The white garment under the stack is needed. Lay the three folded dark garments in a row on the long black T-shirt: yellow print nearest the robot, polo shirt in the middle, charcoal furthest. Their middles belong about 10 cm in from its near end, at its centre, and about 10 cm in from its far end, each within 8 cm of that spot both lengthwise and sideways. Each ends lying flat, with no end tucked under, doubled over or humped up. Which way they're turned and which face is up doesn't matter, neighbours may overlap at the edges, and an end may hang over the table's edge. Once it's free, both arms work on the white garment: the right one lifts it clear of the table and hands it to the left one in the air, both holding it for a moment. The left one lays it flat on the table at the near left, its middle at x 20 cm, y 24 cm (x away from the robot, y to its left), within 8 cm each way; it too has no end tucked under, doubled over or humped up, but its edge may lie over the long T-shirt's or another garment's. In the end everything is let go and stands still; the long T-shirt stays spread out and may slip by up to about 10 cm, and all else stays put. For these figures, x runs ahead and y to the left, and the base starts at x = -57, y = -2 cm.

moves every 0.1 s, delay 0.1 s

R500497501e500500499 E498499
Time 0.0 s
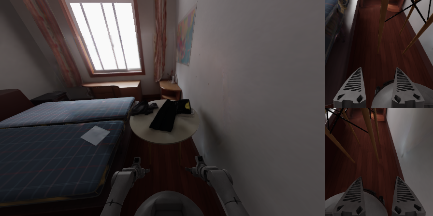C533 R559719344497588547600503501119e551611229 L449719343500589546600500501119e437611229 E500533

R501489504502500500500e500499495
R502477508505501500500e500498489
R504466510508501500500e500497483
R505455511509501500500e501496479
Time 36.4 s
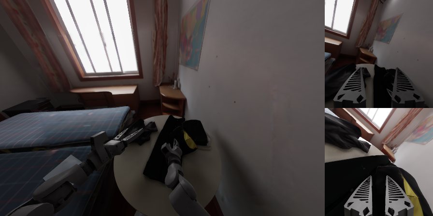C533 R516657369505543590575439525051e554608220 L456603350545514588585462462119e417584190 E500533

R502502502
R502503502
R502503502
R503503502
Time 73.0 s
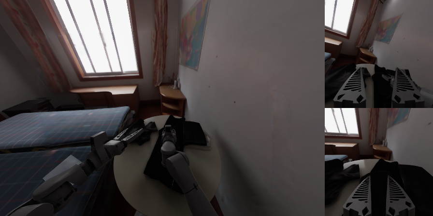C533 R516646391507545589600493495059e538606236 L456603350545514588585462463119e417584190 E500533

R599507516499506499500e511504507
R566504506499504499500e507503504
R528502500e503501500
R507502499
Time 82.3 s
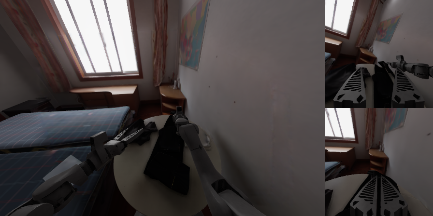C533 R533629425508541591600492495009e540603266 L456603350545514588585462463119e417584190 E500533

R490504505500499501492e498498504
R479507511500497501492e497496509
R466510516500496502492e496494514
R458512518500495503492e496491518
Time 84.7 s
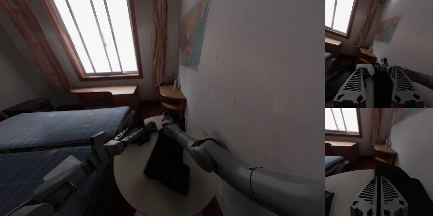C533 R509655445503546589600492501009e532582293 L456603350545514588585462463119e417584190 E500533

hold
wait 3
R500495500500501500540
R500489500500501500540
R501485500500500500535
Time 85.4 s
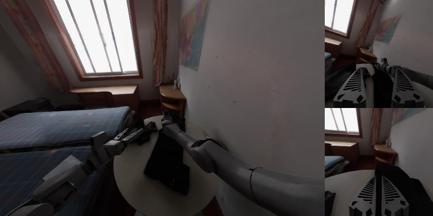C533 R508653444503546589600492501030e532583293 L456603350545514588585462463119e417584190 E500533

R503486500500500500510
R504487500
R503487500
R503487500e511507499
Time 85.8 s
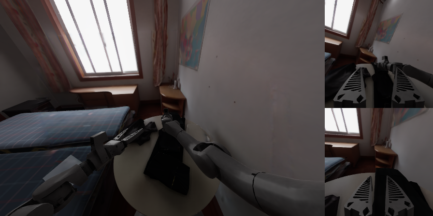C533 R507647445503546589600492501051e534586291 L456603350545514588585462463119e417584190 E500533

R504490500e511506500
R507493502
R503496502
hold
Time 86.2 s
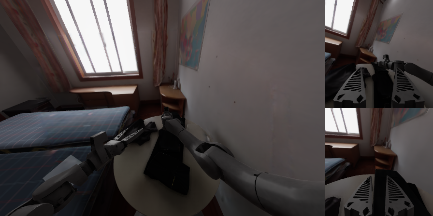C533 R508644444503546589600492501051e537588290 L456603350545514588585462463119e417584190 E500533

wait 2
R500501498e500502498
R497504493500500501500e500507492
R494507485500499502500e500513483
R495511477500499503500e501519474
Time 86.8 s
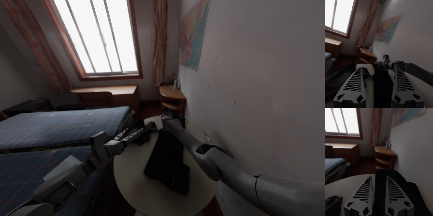C533 R507644443502546589600493501051e537589288 L456603350545514588585462463119e417584190 E500533

R498514470500499504500e501524466
R506516464500500504500e501525459
R517516459500502503500e501525453
R529516455499504502500e501523449
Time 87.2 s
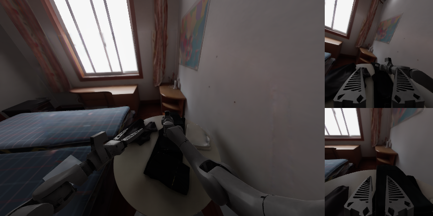C533 R508647432500545590600498501051e537598275 L456603350545514588585462463119e417584190 E500533

R541515452499505501500e501520446
R551513450499507500500e501516444
R558512448499508498500e501512445
R561509449498508497500e501508449
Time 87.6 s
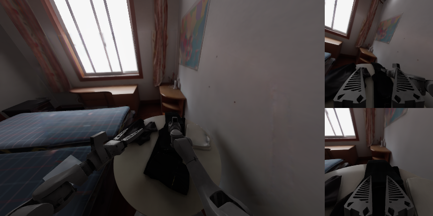C533 R526650415507544589600499493051e538605256 L456603350545514588585462463119e417584190 E500533

R559508452498508496500e501504454
R552505458498507496500e501502462
R541504466498505497500e501500471
R526502478499503498500e501500482
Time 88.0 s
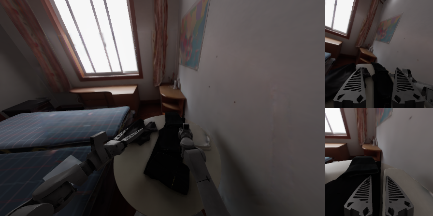C533 R546651400517545588599494484051e539607240 L456603350545514588585462463119e417584190 E500533

R512502490e500500492
R505501497
R504500500
R503500500
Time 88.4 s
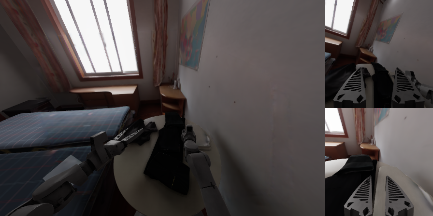C533 R552652395519546587598493482051e539606236 L456603350545514588585462463119e417584190 E500533

R503500500
R502500500
hold
hold
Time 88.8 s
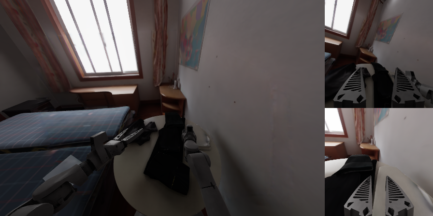C533 R552652395520546587598492482051e539606236 L456603350545514588585462463119e417584190 E500533

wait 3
R500504499
R500508499500501500500
R499509499
R499508499499502500500e509503502
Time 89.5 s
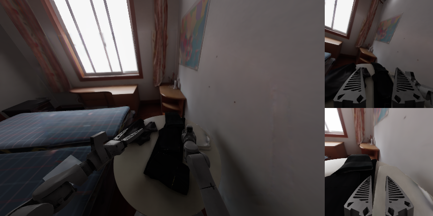C533 R552653394520545587598492481051e539606235 L456603350545514588585462463119e417584190 E500533

R500507499e511504502
R498505501
R498504501
R496504501
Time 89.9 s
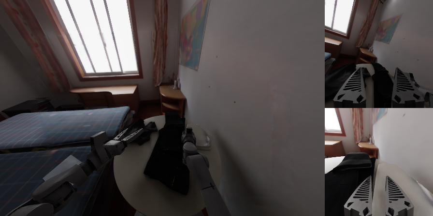C533 R553656394522546586597492479051e542607236 L456603350545514588585462463119e417584190 E500533

R496504501
R496504501501501501500e508503501
R497503501e509503502
R499502501
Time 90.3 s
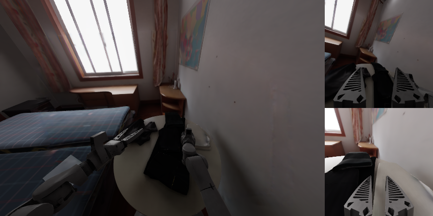C533 R553658394523546586597492478051e543608236 L456603350545514588585462463119e417584190 E500533

R498501501
R496502501
R496502500
R496502501
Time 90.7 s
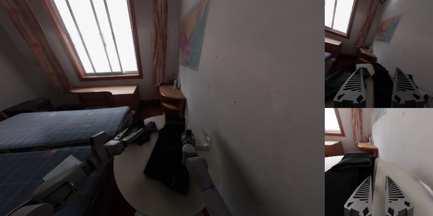C533 R553659394523545586597492478051e544608236 L456603350545514588585462463119e417584190 E500533

R497502501
R497502500
R497502501e506502503
R496503500e507502503
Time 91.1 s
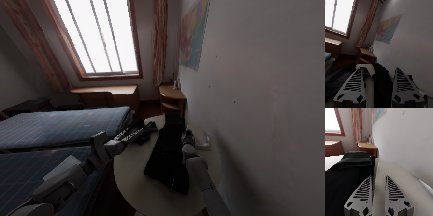C533 R553660393523545586597492478051e544608236 L456603350545514588585462463119e417584190 E500533

R497502501500500500500
R497503500
R497504500
R497504500
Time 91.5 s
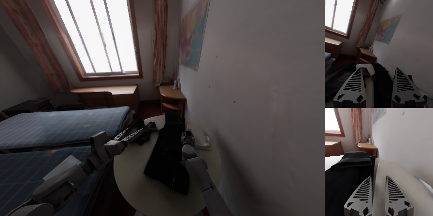C533 R553660394524545586597492478051e545609236 L456603350545514588585462463119e417584190 E500533

R496504499
R496504499
R496504499
R496504499
R496504499
R496504499
R496504499
R496504499
R496504499
R496504499
R496504498
R496504498
R496504499499500500460
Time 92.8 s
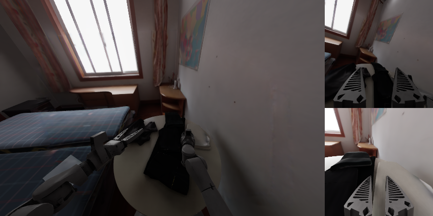C533 R553660394524545586597492477051e545609237 L456603350545514588585462463119e417584190 E500533

R496504499499500500460
R495505499498499501466
R498504498498500501491
R498504498499500501492
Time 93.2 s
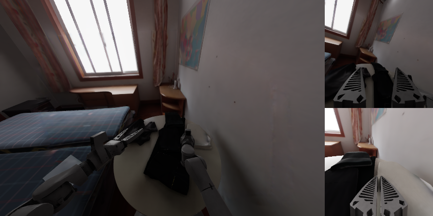C533 R552660394524545586597492477009e545608237 L456603350545514588585462463119e417584190 E500533

R498505498499500500492
R498505499
R498505498
R498498498
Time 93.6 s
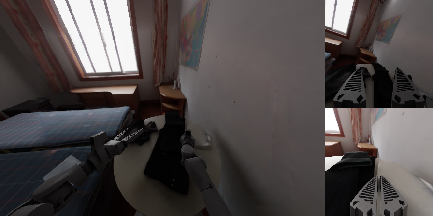C533 R552660394524545586597492477009e545608237 L456603350545514588585462463119e417584190 E500533

R498492498
R498488499e505501499
R497492500e505501500
R498496501
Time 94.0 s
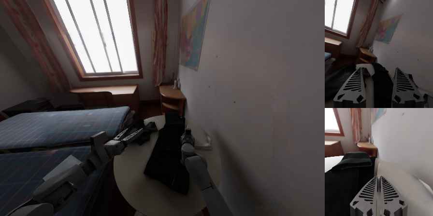C533 R552658393524546586597492477009e545609237 L456603350545514588585462463119e417584190 E500533

R498497501
R498497501
R498498501
R498499501
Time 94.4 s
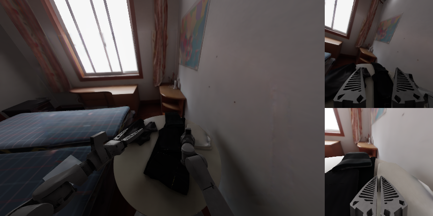C533 R552658393524546586597492477009e546609237 L456603350545514588585462463119e417584190 E500533

hold
hold
hold
hold
R500494500
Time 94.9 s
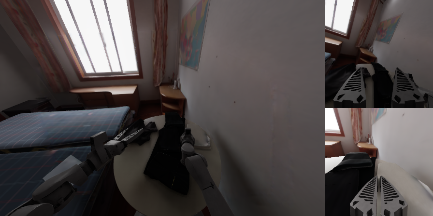C533 R552657394524546586597492477009e546609237 L456603350545514588585462463119e417584190 E500533

R500488500
R500484500
R500485500500499501492
R500485500
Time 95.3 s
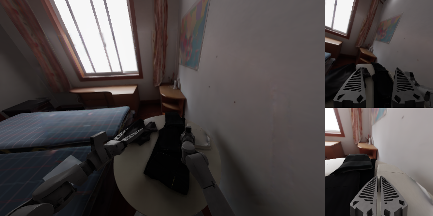C533 R552653394524546586597492478009e546609237 L456603350545514588585462463119e417584190 E500533

R501486500
R502486499
R502491500
R502490500501500500492
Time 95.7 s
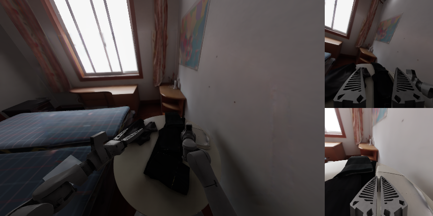C533 R551647393523546586597492479009e546609237 L456603350545514588585462463119e417584190 E500533

R502488500
R501486500
R501486500500499500492
R500484501
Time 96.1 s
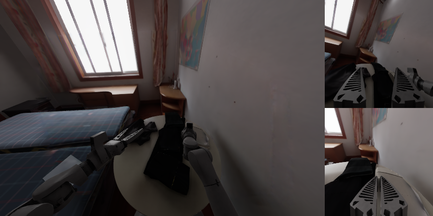C533 R552643393522545586597492479009e546609237 L456603350545514588585462463119e417584190 E500533

R501484501
R501484500501499500492
R501484500
R501485500501498501492
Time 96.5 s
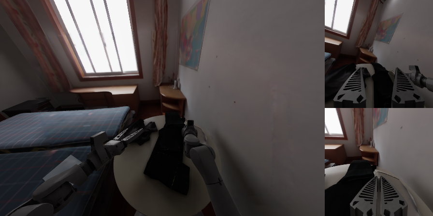C533 R552636394521545587598493480009e546609238 L456603350545514588585462463119e417584190 E500533

R501485501
R504485501502499500492
R502485501
R503485500501498500492
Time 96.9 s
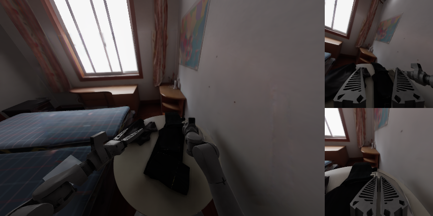C533 R551630394519543588598494482009e547609238 L456603350545514588585462463119e417584190 E500533

R502485501501497501492
R504484501502497500492
R503487501
R503488501502497500492
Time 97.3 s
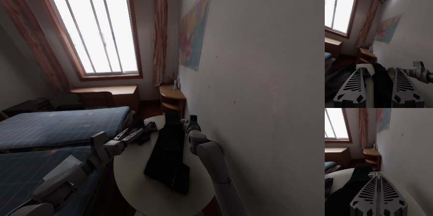C533 R551625394515542589599494486009e549610239 L456603350545514588585462463119e417584190 E500533

R502486501503496501492
R504487500503497501492
R504488500503496501492
R503486500503495501492
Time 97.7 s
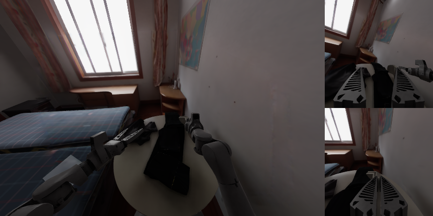C533 R551620394509539591600496491009e553610238 L456603350545514588585462463119e417584190 E500533

R504489500502497500492
R503489500502496500492
R503488501503495501492
R504489501503496500492
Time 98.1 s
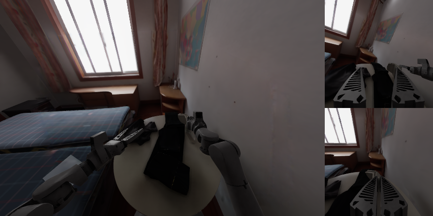C533 R551615394503536593600497498009e558611238 L456603350545514588585462463119e417584190 E500533

R503488500503496500492
R503485500503496501492
R503483501503496501492
R502486501503497500492
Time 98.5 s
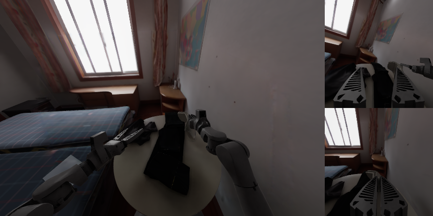C533 R552610394497533594600498504009e562611238 L456603350545514588585462463119e417584190 E500533

R503486501502497500492
R503484501502497501492
R503483501503497500492
R502483501503497500492
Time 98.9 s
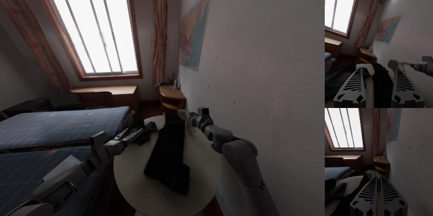C533 R552604395492531595600499509009e565611239 L456603350545514588585462463119e417584190 E500533

R503483501502497501492
R503487501
R502487501502499500492
R502485501502498500492
